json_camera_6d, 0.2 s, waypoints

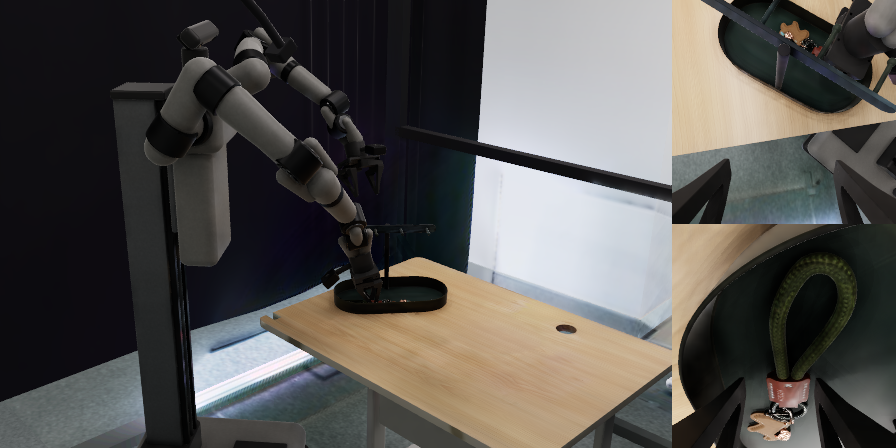R 92 194 2005, 26 91 33, -14 -30 94, 44. L 81 -87 2107, 24 96 -12, -83 14 -53, 64. Camera 889, 0 -94 -34
{"right": {"position": [0.092, 0.194, 2.005], "rotation": [-0.956, 0.288, -0.047, -0.137, -0.299, 0.944], "gripper": 0.044}, "left": {"position": [0.081, -0.087, 2.107], "rotation": [0.498, -0.225, -0.838, -0.834, 0.141, -0.533], "gripper": 0.064}}

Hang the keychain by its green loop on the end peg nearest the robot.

{"right": {"position": [0.092, 0.191, 2.011], "rotation": [-0.955, 0.295, -0.043, -0.145, -0.333, 0.932], "gripper": 0.045}, "left": {"position": [0.081, -0.087, 2.107], "rotation": [0.498, -0.225, -0.838, -0.834, 0.142, -0.533], "gripper": 0.065}}
